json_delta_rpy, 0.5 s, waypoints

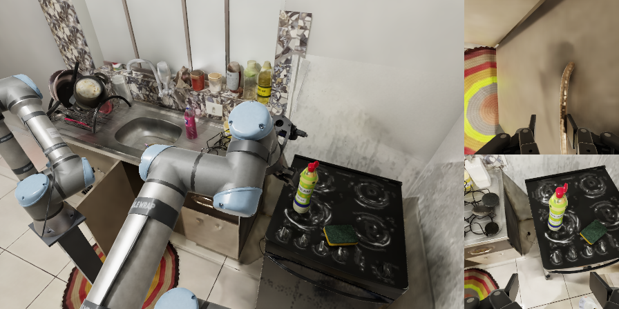R 369 -416 1098, 49 1 -87, 1 -100 -1, 87. L 251 537 452, 25 -48 -84, 23 -82 53, 41. Camera -116 -616 1628, 62 43 -66, 57 -82 0

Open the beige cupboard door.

{"left": {"position": {"x": -1.7, "y": 8.7, "z": 1.1}, "rotation": {"roll": 0.4, "pitch": -1.9, "yaw": -0.7}}}
